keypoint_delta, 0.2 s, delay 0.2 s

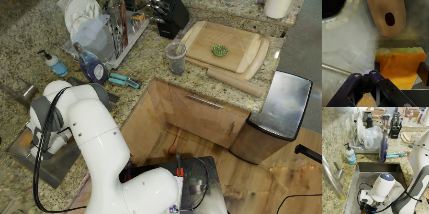R -792 951 309, -49 86 -13, 19 -4 -98, 60. Camera 983, -13 87 47, 99 15 0

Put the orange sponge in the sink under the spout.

R497502499509498466494504545
